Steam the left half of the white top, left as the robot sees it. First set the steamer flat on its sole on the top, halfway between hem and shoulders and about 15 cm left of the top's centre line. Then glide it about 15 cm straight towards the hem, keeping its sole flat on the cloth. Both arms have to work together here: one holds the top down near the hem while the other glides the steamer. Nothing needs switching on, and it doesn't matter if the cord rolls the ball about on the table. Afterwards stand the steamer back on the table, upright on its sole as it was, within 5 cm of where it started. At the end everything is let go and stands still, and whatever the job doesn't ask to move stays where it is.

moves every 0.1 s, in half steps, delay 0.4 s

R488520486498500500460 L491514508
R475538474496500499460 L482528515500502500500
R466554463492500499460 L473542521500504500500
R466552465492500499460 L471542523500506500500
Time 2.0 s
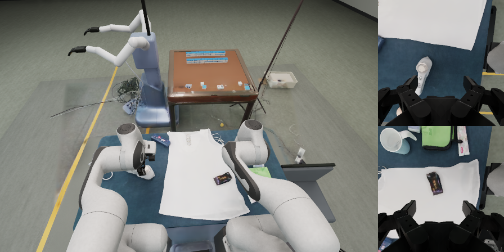C552 R563717355499600499508499400085e574632238 L441714349501600500508500400085e448631231

R468550467492500499460 L471538523
R479532483496500499460 L482524515
R476534480493500497460 L480528515500506500500
R471540474489502498467 L477534518500508502500
R461556462486500498477 L467546524500506502500
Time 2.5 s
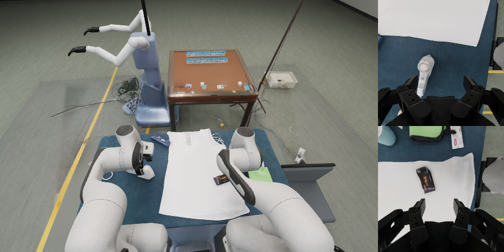C552 R557728348499600493509493401047e574632238 L436722353502600500505500400085e447628237

R476536480494500499487 L481532517
R479532481494500499500 L482526515500504500500
R473540472489500498500 L475530518500508500500
R463558461486500498500 L466546526500508500500
R474538480492500499500 L479532520
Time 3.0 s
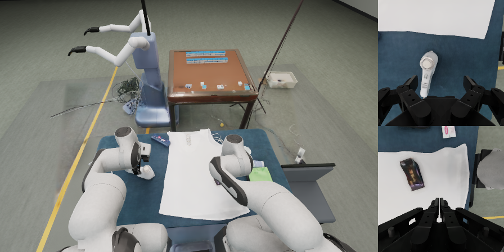C552 R550739340501599484508484402002e574630242 L430731357501600500501500400085e446625247

R476532480492502499499 L483526517500504500500
R471540472489502498499 L477530518500508500500
R463556461486500498499 L468546526500508500500
R476538480492500499499 L479534518
R479532481494500499499 L483526517500504500500
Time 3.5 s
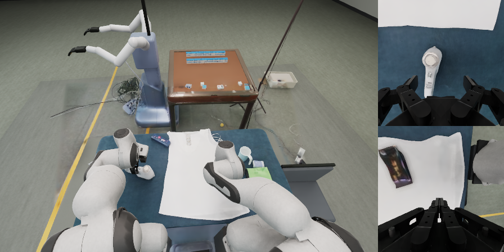C552 R544749333502597476508476403001e573627250 L425739362501600500495500400085e444624257

R471540472492500499499 L477530518500506500500
R464552465489500498499 L470542525
R476540480494500499499 L479534520500504500500
R482524487 L488518514
R481522485498500500499 L487514510
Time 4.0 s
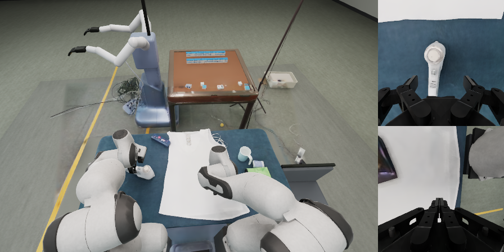C552 R537759326503594467508467406001e570624260 L419747366500600500490500401085e443623266

R483526483496500499499 L486520510
R488522488 L489518510500502500500
R489514494 L493512509
R489510492 L493508507
R490512491498500500499 L493510507
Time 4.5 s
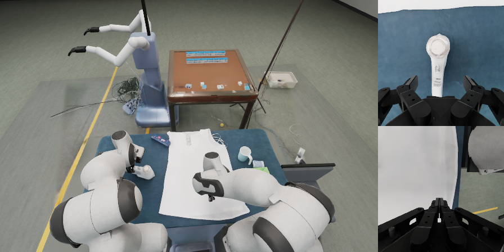C552 R532768320505592462508462408001e567623270 L414754369500600500487500401085e441624276

R493514493 L493510505
R491512493 L493510507
R491510493 L495508505
R493504497 L497506505
R498504500
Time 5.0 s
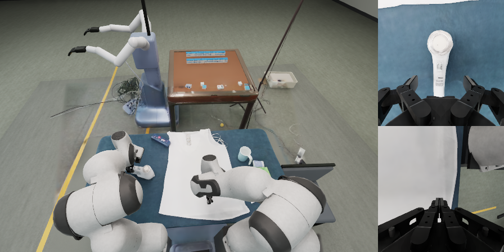C552 R530771318505592460507460409001e565623274 L412757371500600500486500401085e440625280

hold
hold
R500528500 L500522500500502500478
R500550502 L500538500500502500478
R500548502 L500538500500502500481
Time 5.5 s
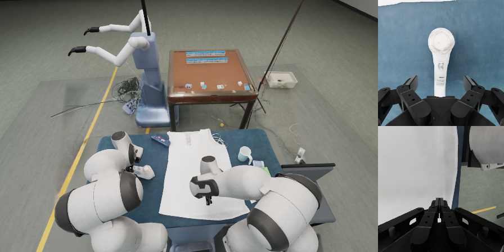C552 R529773317504592460508460409001e564623277 L412758372500600500486500401085e440625283

R499530504 L500530502500500500490
R497518505 L502524502
R498524500 L502530502
R500522500 L502526502
R498514502 L502518502
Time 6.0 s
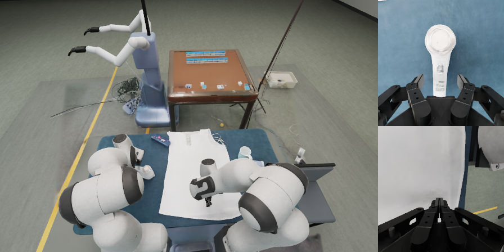C552 R529781317504592460507460409001e560625286 L412764372500600500485500401063e440626288

R500508502 L502514500
R500510502 L502516500
R500510502 L502516500
R500510502 L500514502
R500506502 L500510500
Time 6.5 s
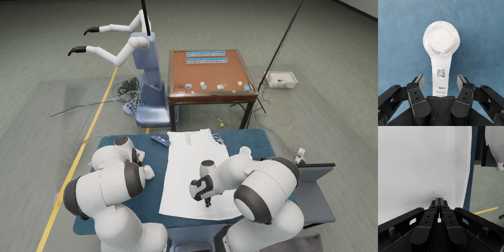C552 R529785317504592460507460409001e558626292 L412770372500600499486499401062e439628292

R500506502 L500506500502502500460
R500504502 L500502500502502500460
R500504502 L502502500500500500460
R500504502 L502500500500500500460
R500504502 L502500500500500500460
